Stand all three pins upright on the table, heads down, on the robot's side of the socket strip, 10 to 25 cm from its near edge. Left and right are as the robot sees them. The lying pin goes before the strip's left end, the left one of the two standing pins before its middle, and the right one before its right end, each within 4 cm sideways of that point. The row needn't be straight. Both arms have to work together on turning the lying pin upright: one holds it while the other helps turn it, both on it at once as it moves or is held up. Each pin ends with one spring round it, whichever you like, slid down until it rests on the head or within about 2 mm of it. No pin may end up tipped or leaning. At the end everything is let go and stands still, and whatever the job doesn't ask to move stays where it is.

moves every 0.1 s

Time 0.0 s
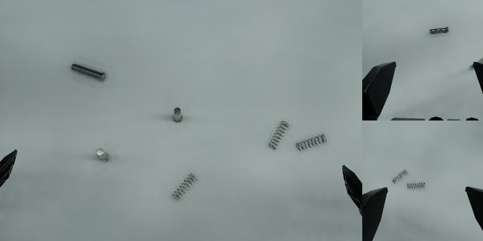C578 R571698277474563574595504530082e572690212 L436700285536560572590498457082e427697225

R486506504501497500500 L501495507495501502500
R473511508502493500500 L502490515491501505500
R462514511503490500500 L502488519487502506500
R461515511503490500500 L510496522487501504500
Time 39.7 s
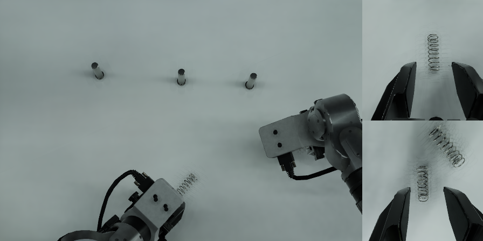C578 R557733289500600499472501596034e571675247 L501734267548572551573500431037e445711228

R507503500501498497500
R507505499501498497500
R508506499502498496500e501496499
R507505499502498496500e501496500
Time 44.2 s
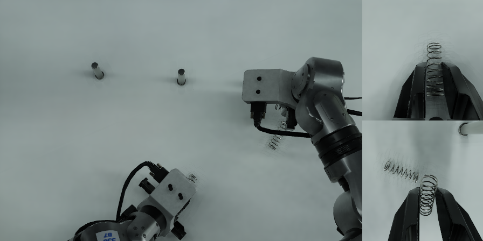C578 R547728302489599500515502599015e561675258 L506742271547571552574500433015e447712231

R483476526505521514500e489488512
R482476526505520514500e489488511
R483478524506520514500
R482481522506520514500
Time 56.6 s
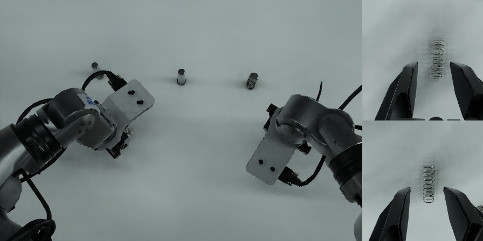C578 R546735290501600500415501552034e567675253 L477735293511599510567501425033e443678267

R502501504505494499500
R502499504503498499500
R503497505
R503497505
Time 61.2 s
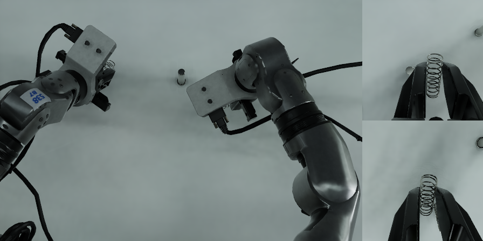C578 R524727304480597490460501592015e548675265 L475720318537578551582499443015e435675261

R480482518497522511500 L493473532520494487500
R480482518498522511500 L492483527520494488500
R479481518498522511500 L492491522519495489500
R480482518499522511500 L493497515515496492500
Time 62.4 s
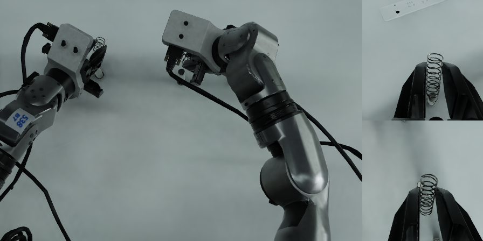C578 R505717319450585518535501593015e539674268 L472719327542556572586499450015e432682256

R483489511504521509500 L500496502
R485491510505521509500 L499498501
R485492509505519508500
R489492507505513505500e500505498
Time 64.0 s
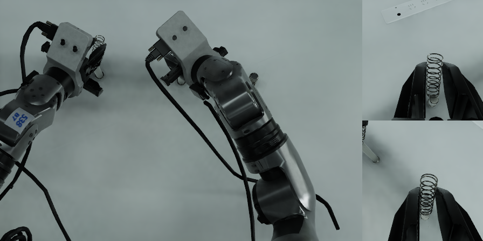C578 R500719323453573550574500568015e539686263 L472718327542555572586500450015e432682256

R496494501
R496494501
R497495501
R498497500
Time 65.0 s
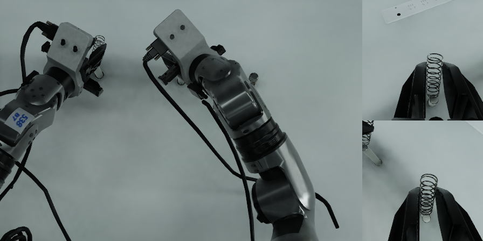C578 R499718323452572551573500568015e539686263 L472718327542555572586500450015e432682256

R503509499 L502507498
R505511498501500500500 L499509496
R505509498 L498508495
R505508497 L499505496
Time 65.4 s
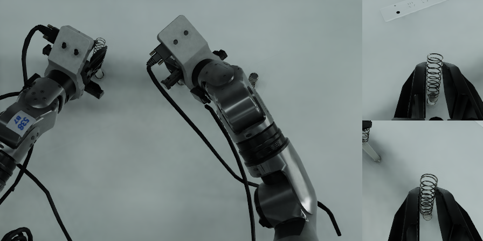C578 R499721322451571551573501568015e540688262 L472720327542555572586500450015e432683256

R504505498 L499504496
R504505498 L499504495
R504504498 L498503495501501499500
R505503497 L499502495504501497500
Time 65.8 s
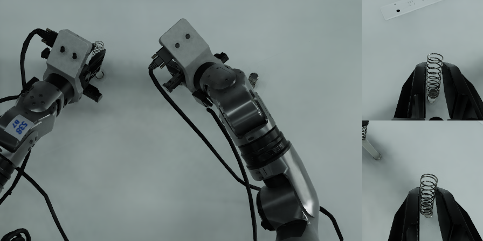C578 R500722321451571551573501569015e541689261 L471721326542554573586500450015e431684254

R505502497502500501500 L499501496509500494500
R505502497504500503500 L499498496513500492500
R504501498508500507500 L499496496516500491500
R503498499512500510500 L499497495517501490500
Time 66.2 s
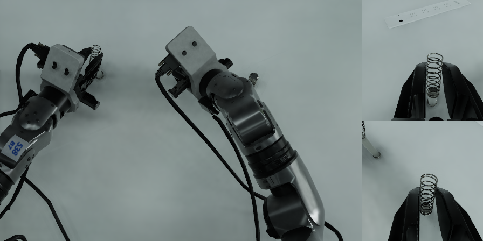C578 R501723320448565555573501569015e544693257 L470721324546539580587499450015e430688250

R503497499514500512500 L498498495518501490500
R504497498515500513500 L497499495518501489500
R505498498515500513500 L497500495517500490500
R505499497516500513500 L497501495516500491500
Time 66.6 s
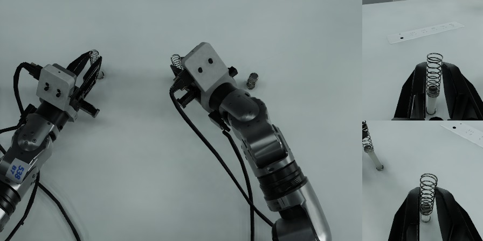C578 R502722320439546565573502568015e547699249 L470721323550516585586498450015e432695246

R504500497515500512500 L497502496513500493500
R504501498514500512500 L497503496510500495500
R502502498511499510500 L498504497506500498500
R502503498509499507500 L499504497
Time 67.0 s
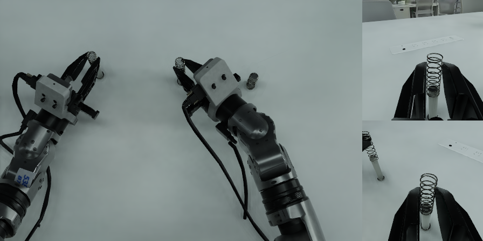C578 R503722319434527570573502568015e547703244 L469721323550502587587500450015e435699245

R502504498506500504500 L501504497
R501504498 L502504497
R501504498 L502505496
R500504497 L502505497
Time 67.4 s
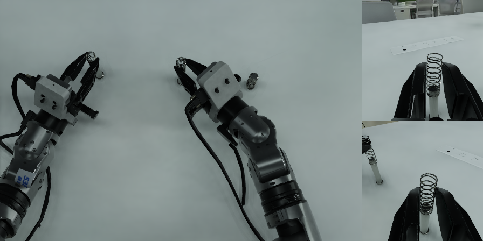C578 R503722319434522572574501568015e546704243 L469721322550502587587500450015e436699245

R500505497 L502504497
R500505497 L502503498
R500503498 L501503498
R500503498
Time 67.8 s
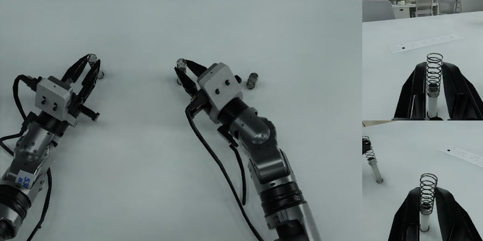C578 R503723319434522572573501568015e546704243 L469722322550503586586500450015e436700245

R499502499
hold
hold
hold
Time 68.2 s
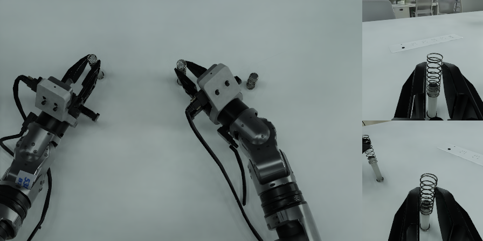C578 R503723319434522571573501568015e546704243 L469722322550503586586500450015e436700245

hold
R500507500 L500507500
R500515500 L500515500
R500521500 L498522501
R500522500 L497522501
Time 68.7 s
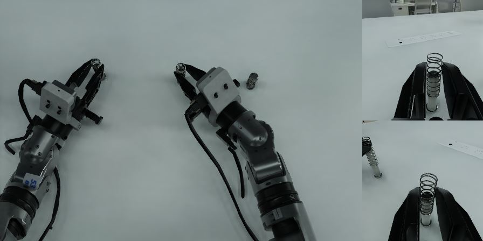C578 R503728319434522571573501568015e544704243 L470727321551503586586498449015e440702246

R501520500 L497518501
R501517500 L496515501
R501510500500500499538 L496508502500500501538
R501504500500500499538 L496503502500499501538
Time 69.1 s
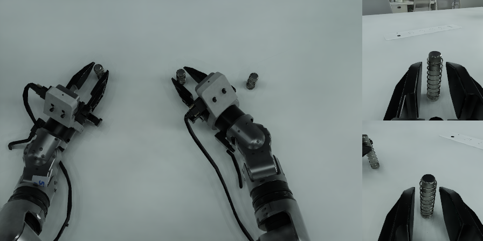C578 R503733318434523571573501568035e542704245 L470732321552503586586499448034e445705247

R501500501500500500527 L497499502500499500527
R501499501500500500507 L498499502500499500508
L498499501
L498499501
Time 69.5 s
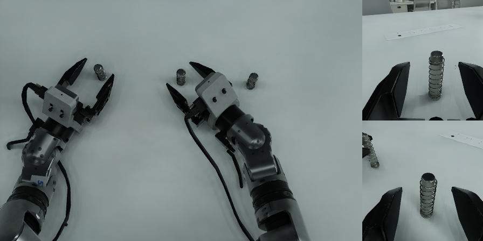C578 R503733318433523571573501568052e542704245 L469732321552503586586500448051e445705247

hold
R502498499 L499499499
R504496497 L497497496
R505493495 L496495493
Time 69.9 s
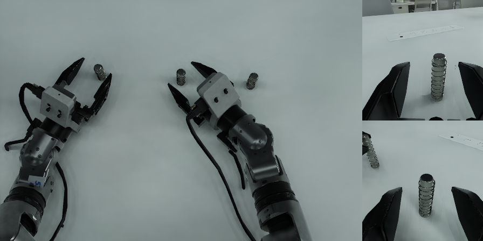C578 R504732318433523571573500568052e543704244 L468731321551503586586500449051e443704246

R506493493 L496495491
R507489491 L496492488
R508487490 L495491486
R514485483499504500500 L495489481497500501500
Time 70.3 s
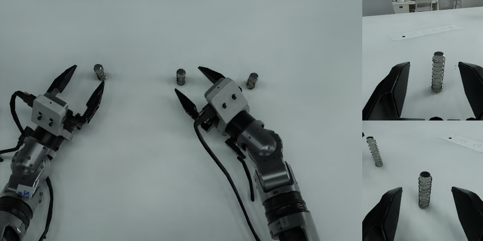C578 R507730314434524571573500568052e548705239 L465729317550504586586500450051e436701242

R520484476498508499500 L496487477493499503500
R523483473497511499500 L498487474491499505500
R526483476498512499500 L503488470490498505500
R530486478498513499500 L503489467489498505500
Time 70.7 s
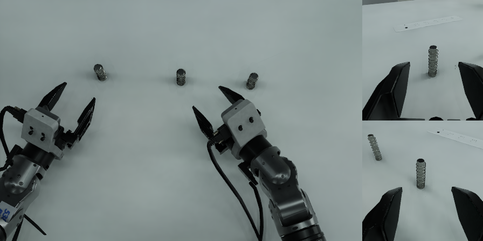C578 R516726305444529577581500559052e554706226 L462725307546517587588500453051e426692235

R533489479498513499500 L502489466489498505500e481470480
R535491480498513500500 L503487471489497504500e485470484
R536493482498513500500 L502483478491496504500
R534494484498512499500 L501480484493497504500
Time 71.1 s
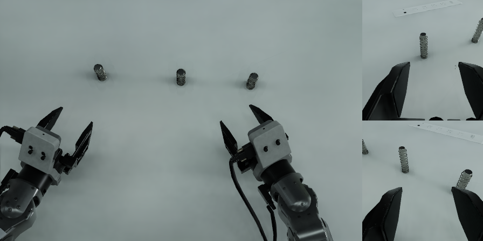C578 R528724298456532584589500547052e558704216 L462721297542532585590500456051e420681230

R526495488499509499500 L501487487494498502500
R521494490499507500500e499497484 L501493493497499500500
R519494490498507500500e499498485 L501497498
R518494490498507499500
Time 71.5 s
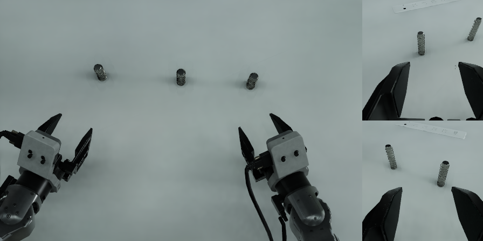C578 R534721295463533587592500539052e559703211 L463719295540536584590499457051e419676230

R515495491498505499500
R512497493498505499500
R511498494498504500500
R509499494498504500500
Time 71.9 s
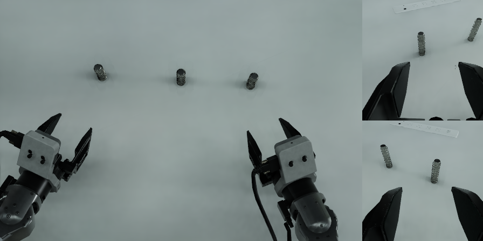C578 R537720293467534588594500535052e559702208 L462719295540536584590499457051e419676230

R509499494498504500500
R509500494498503500500
R509500494498503499500
R508501495499503499500
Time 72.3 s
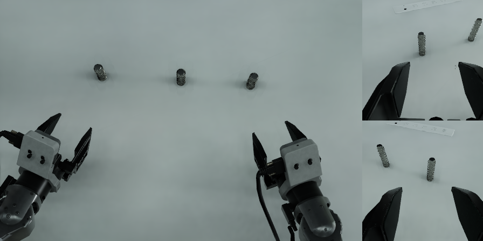C578 R539719292469535588594500533052e560701207 L462719295540536584590499457051e419676230

R505501496
R505502497
R504501498
R504502498
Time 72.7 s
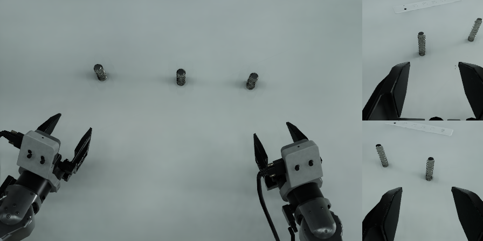C578 R540719291470535589595500532052e560701206 L462719295540536584590499457051e419676230

R504502498
R503502498
R502501499
hold
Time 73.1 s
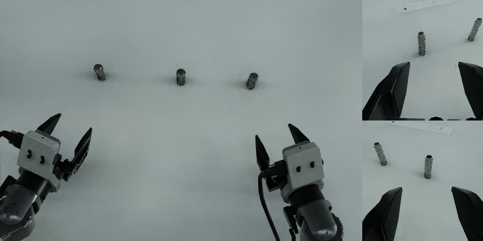C578 R540719291471536589595500531052e560701206 L462719295540536584590499457051e419676230

hold
hold
hold
hold
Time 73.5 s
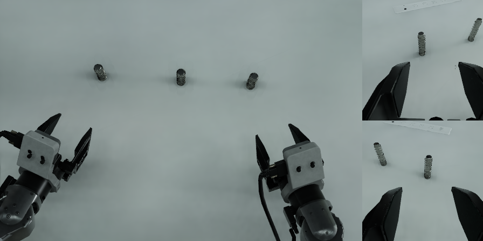C578 R540719291471536589595500531052e560701206 L462719295540536584590499457051e419676230

hold
hold
hold
hold
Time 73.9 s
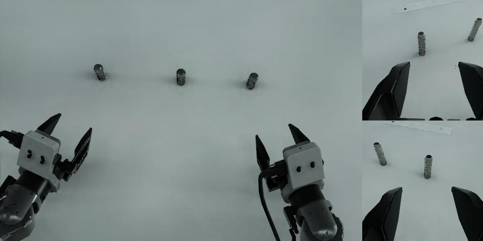C578 R540719291471536589595500531052e560701206 L462719295540536584590499457051e419676230

hold
hold
hold
hold
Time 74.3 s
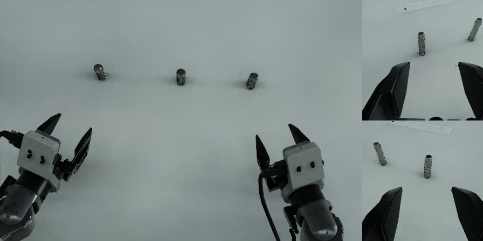C578 R540719291471536589595500531052e560701206 L462719295540536584590499457051e419676230

done
